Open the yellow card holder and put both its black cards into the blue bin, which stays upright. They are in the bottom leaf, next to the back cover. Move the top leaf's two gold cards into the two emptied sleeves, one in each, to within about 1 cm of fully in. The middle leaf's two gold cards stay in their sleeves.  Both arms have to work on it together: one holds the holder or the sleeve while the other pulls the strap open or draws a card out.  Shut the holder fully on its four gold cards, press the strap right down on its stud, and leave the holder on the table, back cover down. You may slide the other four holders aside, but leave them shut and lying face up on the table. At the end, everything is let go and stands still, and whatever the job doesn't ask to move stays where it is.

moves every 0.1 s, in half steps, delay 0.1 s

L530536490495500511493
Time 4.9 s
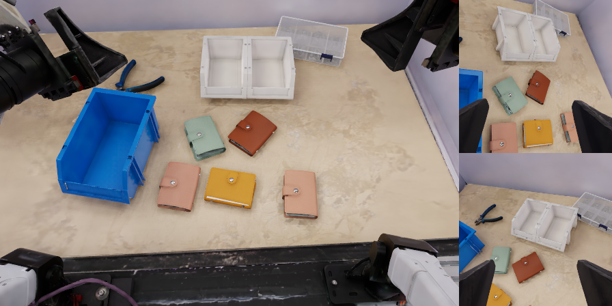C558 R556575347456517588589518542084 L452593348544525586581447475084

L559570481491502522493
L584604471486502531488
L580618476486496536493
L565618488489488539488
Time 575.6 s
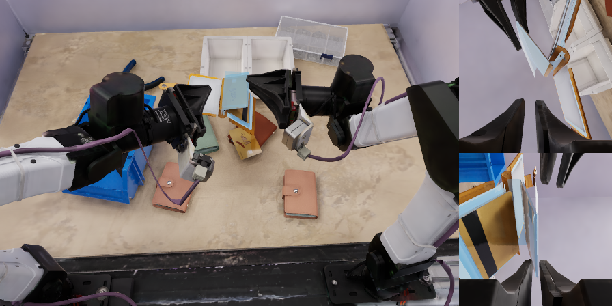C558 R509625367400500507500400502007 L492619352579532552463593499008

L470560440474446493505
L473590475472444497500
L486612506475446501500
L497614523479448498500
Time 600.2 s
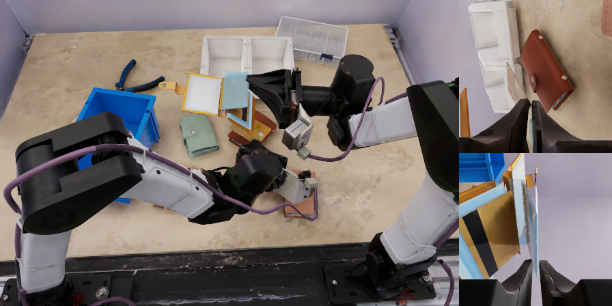C558 R509625367400500507500400502007 L517658353543542580494590456003

L496506500
L496506500
L496506498
L498506499
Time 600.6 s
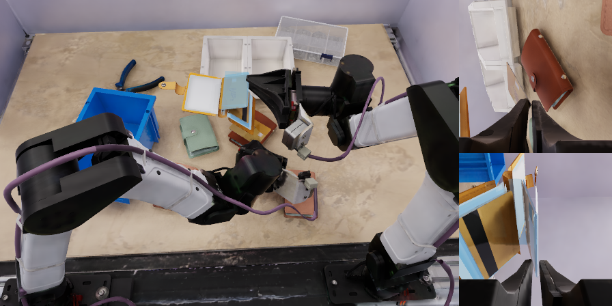C558 R509625367400500507500400502007 L517658353543542580494590456003

hold
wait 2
L468496479500504500498
L434490457500508500498
L409480440502512501498
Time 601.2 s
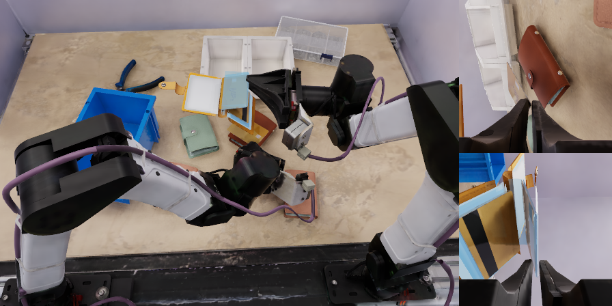C558 R509625367400500507500400502007 L513660351542543580492589456003

L417456437505516496498
L434438430506526492498
L437434421505534496498
L443428410504542500498
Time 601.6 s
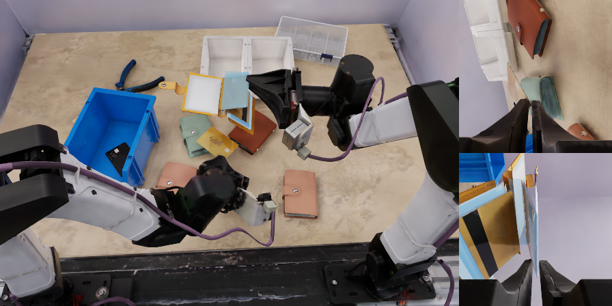C558 R509625367400500507500400502007 L496656340546544577488589456003

R500500500500498500500 L447424406504546506498
R500500500500496500500 L456420415502550514498
R499500502500494500500 L461422426502552523498
R499500502500492500500 L470420449500554531498
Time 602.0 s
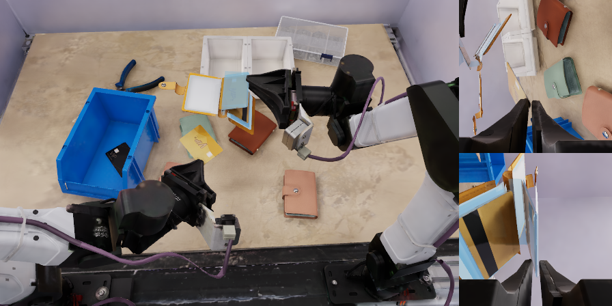C558 R509625367400500507500400502007 L487637327563535569489593464003

R500500504500490500500 L479418462501558538498
R501500507499490502500 L491424500499556538498
R502500505499490502500 L494440529498552535498
R500500504499490502500 L499478563495548531498
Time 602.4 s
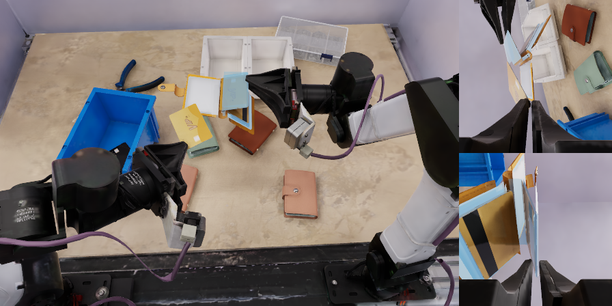C558 R509625367400500503500400501007 L482618326573536558477593472003

R501498503500490500500 L508496581493550526499
R500494504500490500500 L518506579494550520499
R500498504498492499500 L526500572497550510499
R500504504496492498500 L531498541501546503499
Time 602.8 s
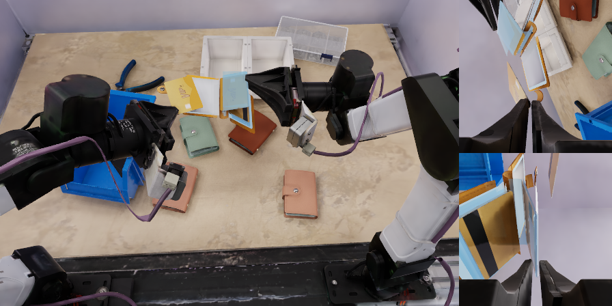C558 R509624367400499499501400500007 L478618344572549549461587470003

R502508505496494500500 L533496524504540497499
R502508505496494500500 L526504515504532497499
R502508505 L522508518505526496499
R502502505 L518508527505522496499
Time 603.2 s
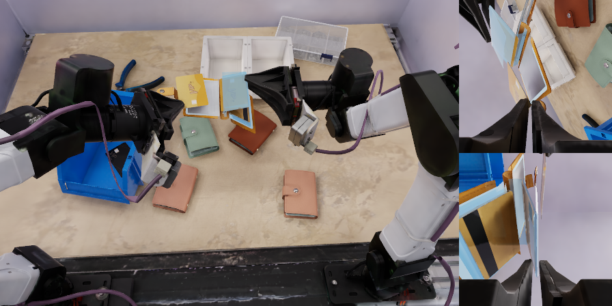C558 R508625367400500496500400501007 L480621349577551538455586475003

R502498505 L518508531505520494499
R503500504 L518502523505518494499
L518492514505516494499
L517482506505514494499
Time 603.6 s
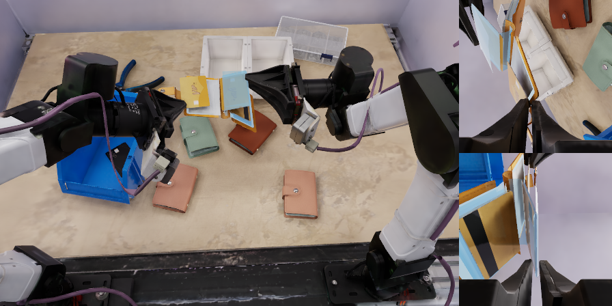C558 R509625367400499495501400501007 L480625352578552535454586477003

L513482505505512494499
L512484506503510495499
L512486506503508495499
L511486505502506496499
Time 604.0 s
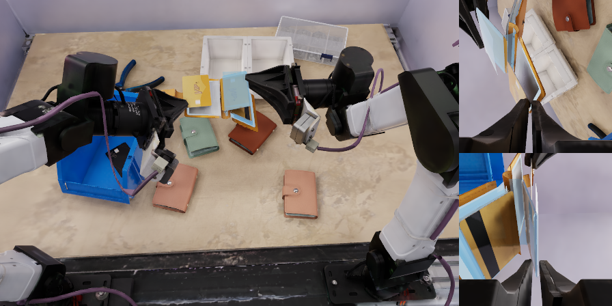C558 R509625367400499495501400502007 L481624352580550533454586479002

L507488504502504496499
L504492502
hold
hold
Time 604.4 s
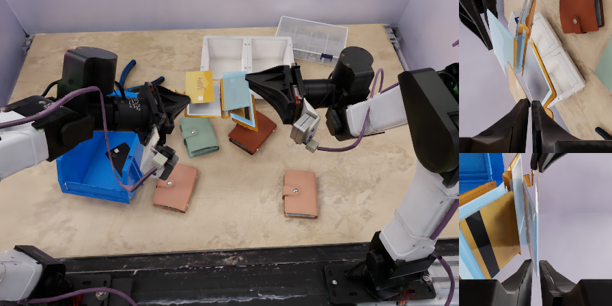C558 R509625367400499495501400502007 L482622353582548532455588481002

hold
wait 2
L503508499501500498499
L505512498503500495499
L509518496502500492499
